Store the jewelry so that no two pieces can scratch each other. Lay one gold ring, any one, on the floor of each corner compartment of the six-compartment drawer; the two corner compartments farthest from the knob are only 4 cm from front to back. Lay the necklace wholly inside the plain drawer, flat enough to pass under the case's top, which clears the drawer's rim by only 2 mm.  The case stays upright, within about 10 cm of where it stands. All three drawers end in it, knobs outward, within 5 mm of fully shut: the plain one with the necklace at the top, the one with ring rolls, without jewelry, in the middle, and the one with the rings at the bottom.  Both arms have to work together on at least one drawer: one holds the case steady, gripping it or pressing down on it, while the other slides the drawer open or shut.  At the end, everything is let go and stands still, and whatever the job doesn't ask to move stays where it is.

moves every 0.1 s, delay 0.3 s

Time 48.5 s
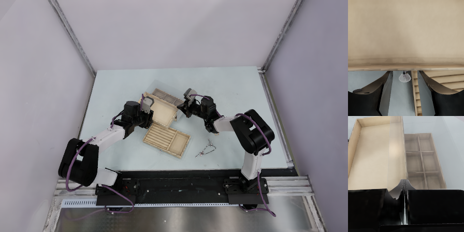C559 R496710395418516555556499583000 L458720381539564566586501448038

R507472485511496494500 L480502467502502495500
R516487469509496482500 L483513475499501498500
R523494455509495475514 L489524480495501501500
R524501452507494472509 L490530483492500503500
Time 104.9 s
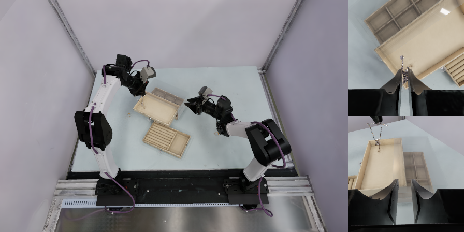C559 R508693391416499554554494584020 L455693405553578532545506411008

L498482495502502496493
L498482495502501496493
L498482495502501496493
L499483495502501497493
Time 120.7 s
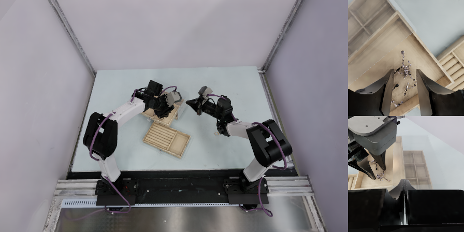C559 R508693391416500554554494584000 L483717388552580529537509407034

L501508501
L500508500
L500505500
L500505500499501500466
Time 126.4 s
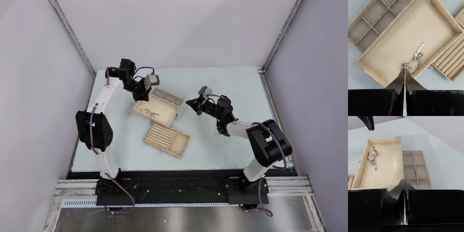C559 R508693391416500554554494584000 L460696397560578519527503404000

L500494497
L500495497
L500495498
L500495498
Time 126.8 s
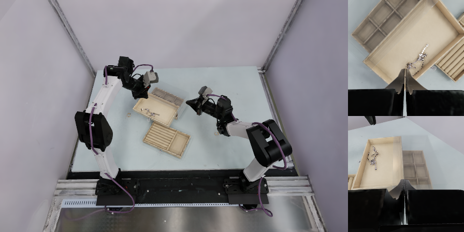C559 R508693391416500554554494584000 L460693398560577521528505404000

L500495499
L500496499
L500498500
hold
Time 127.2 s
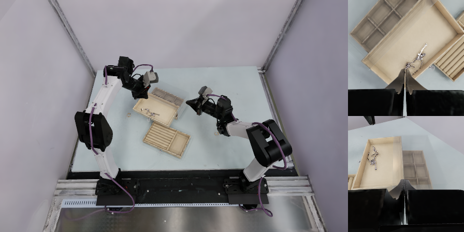C559 R508693391416500554554494584000 L460693398560577521528504404000

hold
hold
R481512511497497499500 L496509485501493499525
R462525521495494498500 L491518469502485499525
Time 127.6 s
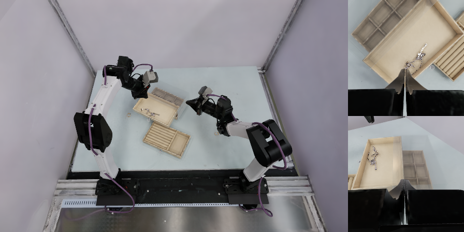C559 R508693391416500554554494584000 L460692398560577522528505404000

R457528524495493498500 L486527455504477498537
R461525516496493498500 L485525458508472497518
R480509506499496500500 L489525474512470495523
R491496504 L492528484513470493512
R496493501 L497531494513470490508
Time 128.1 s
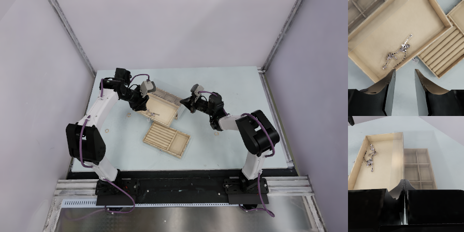C559 R499701397414505550550497586000 L456697383558577528540502409034

R497494500 L499530499513470488500
R497494500 L502526508512471486500
R497494500 L503522514512472485500
R497494500 L504517518511476486500
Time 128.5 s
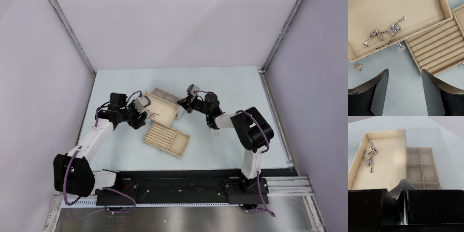C559 R496704398413506549549498587000 L452706371552570549564507423051

R497496499 L504515517510479487500
R497497499 L504508515509484490500
R498498499 L503503513508487492500
L502501511506491495500
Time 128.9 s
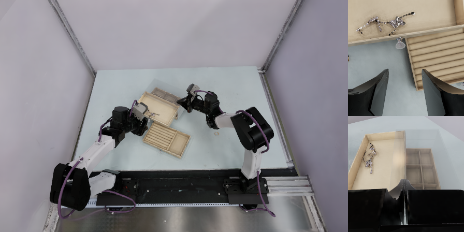C559 R496703399413505549549497587000 L453715370546561565581502441051

L501502508505494498500
L500504505504497499500
L500506503502498500500
L500508501
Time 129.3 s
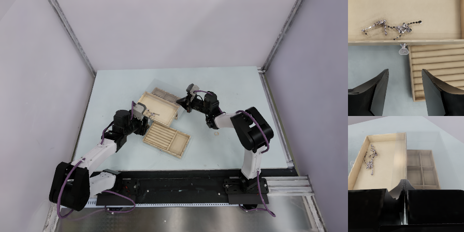C559 R495702398413505548548497587000 L453715373543554572587499450051

L501508501
L500507501
L500506501
L500503501
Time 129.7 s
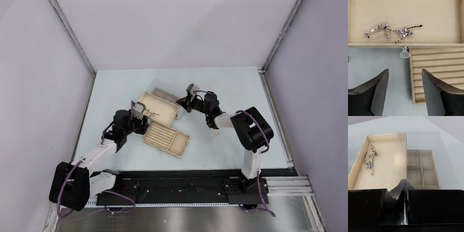C559 R495702398413505548548497587000 L454715374542552574587498451051

L500502501
hold
hold
hold
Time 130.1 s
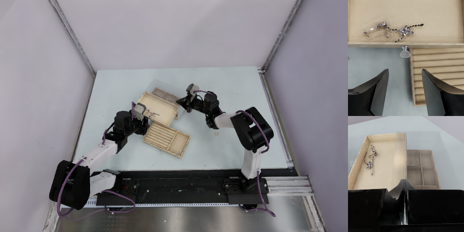C559 R495702398413505548548497587000 L454716374541552575588499452051

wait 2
R502507498498501499500 L503491509502500500500
R503513496497501498500 L506481519503500499500
R505519495495502497500 L511480531
R506524493494502495500 L516476541503501499500
R506529493492502493500 L518481542502501500500
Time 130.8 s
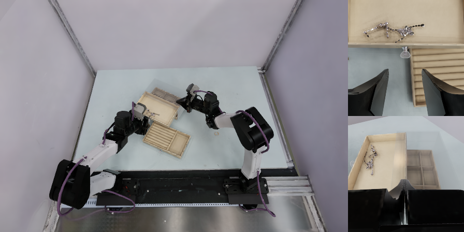C559 R495702398413505548548497587000 L454717374541553574588499452051

R506533492491502491500 L518487539500501500500
R506535493491502489500 L515491531
R507535493491502488500 L512494526500501500500
R506529495493502490500 L510498520
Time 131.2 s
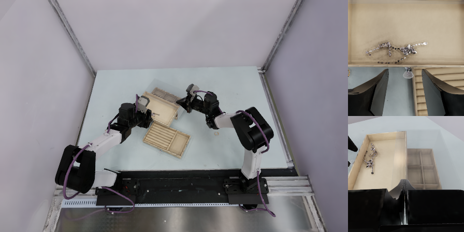C559 R495703398413506548548498588000 L457715384541554573587499451051

R506522496495502492500 L509499519499501501500
R505516497497502494500 L510501518
R504512498498501495500 L510502519499501501500
R503510498499501496500 L508496516
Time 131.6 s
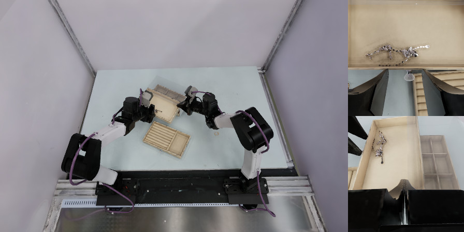C559 R496709397413515548548501588000 L460716390542556572587499451051

R503509498499501496500 L506487515
R503507498500501497500 L505482513504501499500
R502506498 L505481512505501499500
R502505498 L505481512505501499500
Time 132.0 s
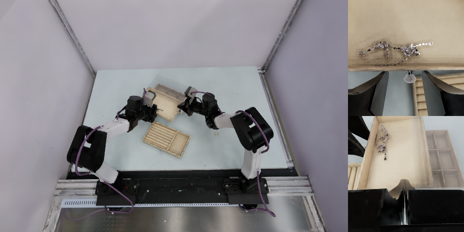C559 R497711397414518548549501587000 L462722392541561568587498450051

R502505498 L504481512505501499500
R502504498 L504482512505501499500
R502505497 L503486510504500499500
R502505497 L502493505
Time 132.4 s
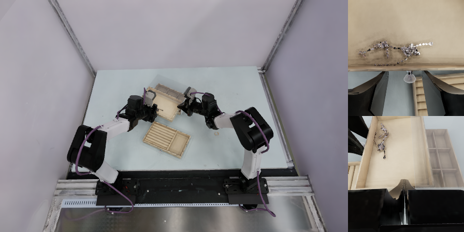C559 R497711397414519548549499587000 L462721392541561568587498450051

R501505496 L500498501
R501505496497500499500
R501505496497500499500
R501505497497500499500
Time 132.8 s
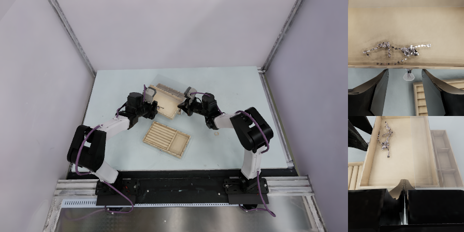C559 R497711397415518549550498587000 L463717395541558570587499450051

R501505498
R500505498
R500505498
R501491499500500501500 L497490497503500499500
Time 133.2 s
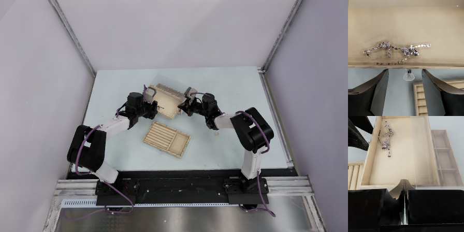C559 R497711397415518549550498587000 L463717395541558570587499450051

R501477498504500503500 L495482493506499498500
R500463499507500504500 L495468493509499497500
R500450501511500506500 L495459493511500496500
R497450506513500507500 L495476492506500498500
R496455508513500507500 L495498491
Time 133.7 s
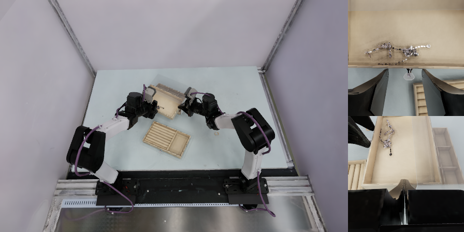C559 R498711395415520549550499587000 L463714395542555572587499450051

R496466508511500506500 L496515490495500501500
R496471509510500506500 L495520490494500502500
R496471509510500506500 L498521495493500502500
R496470509510500506500 L501522499493500502500
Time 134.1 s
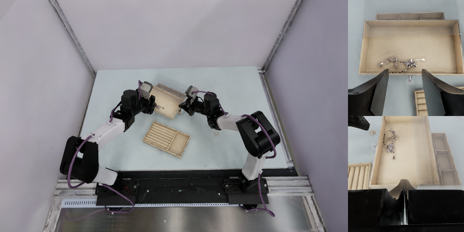C559 R498706394415519549550498587000 L463701396544543579587502450051

R498472514510500506500 L504520505493501502500
R499473518510500507500 L506518509494501502500
R500477522509500507500 L507510514496501501500
R501483523507499507500 L509503516497501501500
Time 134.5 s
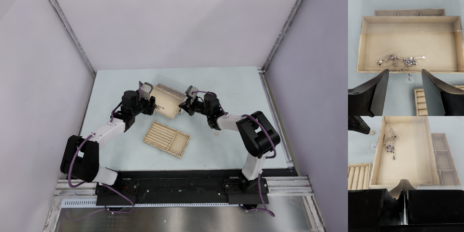C559 R498706394415518549550498587000 L463704396544546578587502450051

R503492525505499506500 L507500512
R504497524503499506500 L504500506
R504497524503499506500 L502502501
R503495524504498506500 L502502499
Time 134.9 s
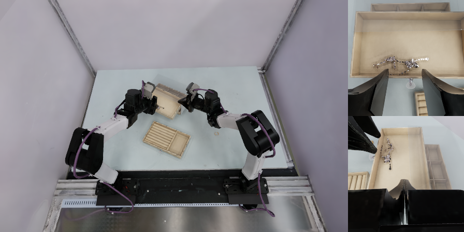C559 R498701398414512550550496586000 L464708400543549576587501450051

R502493519505498505500 L502502499
R501492513505498504500 L502502499
R500492507504498503500 L502502500
R499492506504498503500 L501503500
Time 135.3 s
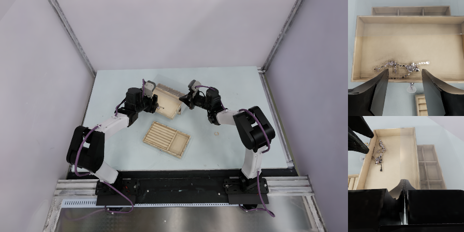C559 R499703404414509551551498586000 L465708401543549576587501450051

R500493507504499503500 L501503499
R500493507504499502500 L500502498
R500495507503500502500
R501497504
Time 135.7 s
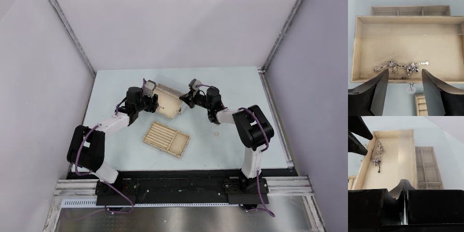C559 R499702405414508550550498587000 L465708401543550575587501450051

R500500502
hold
hold
hold
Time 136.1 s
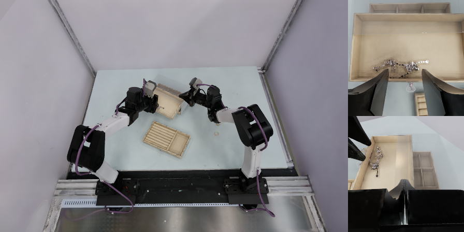C559 R499700406413505550549496587000 L465709401543551574586500450051

hold
hold
R500508500498500499500 L501504503
R500516500496500498500 L502509505499500500500
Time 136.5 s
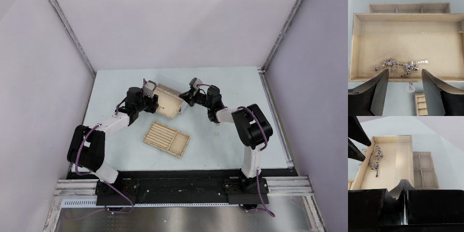C559 R499701407413504550549496587000 L465709400543551574586500450051

R501522500495500497500 L504512507498500501500
R501525500494500496500 L506514510
R501523499494500495500 L507509512499500501500
R502522498494500493500 L507505514
R502521498494500491500 L507502515501500500500
R503521499495500489500 L507503515
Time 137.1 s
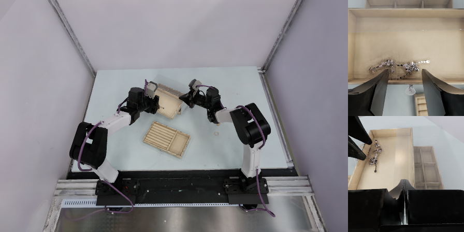C559 R499706407413508549549499587000 L466713401543554572586499449051

R502517499496500491500 L507504514500500500500
R502513498497500493500 L507505514
R502512497498501495500 L505502511
R502512496497501495500 L503502507
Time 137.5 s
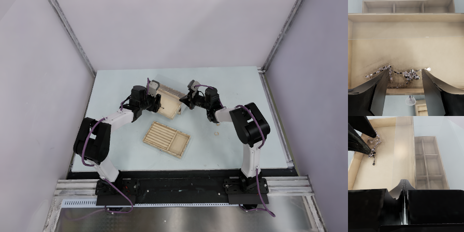C559 R499710407414515548549501587000 L468715405543555571586499449051

R502512496497501495500 L502501504
R502512496497500495500 L501500503
R502512496497501496500 L501500503
R503512496496501496500 L501500503
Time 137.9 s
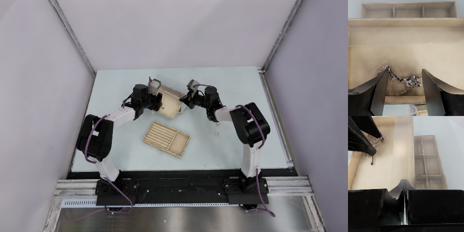C559 R499710407414516548549500587000 L469716407543556571586499448051

R503512496496501497500 L501500503
R504512496496501497500 L501500503
R503512497496501498500 L500500502
R503511497496501498500
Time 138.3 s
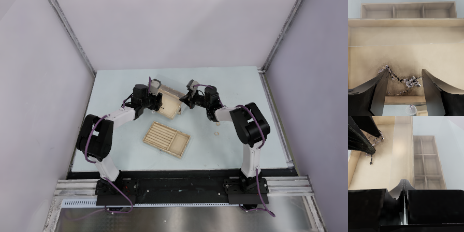C559 R500710407414516548549497587000 L469715407543555571586499448051

R502511497496501499500
R502511497496501499500
R502510497496501499500
R502509497496501499500
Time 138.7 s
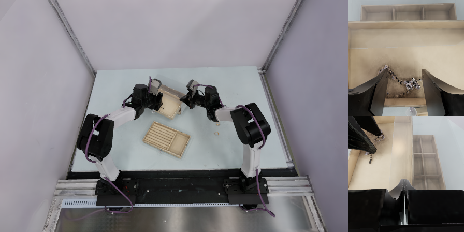C559 R500710407414517548549497587000 L470715408544555571586499448051

R502509497497501499500
R502509497497501499500
R502509497497501499500
R501509497497500499500
R501509497497500499500
R501509497496500500500
R501509497496500500500
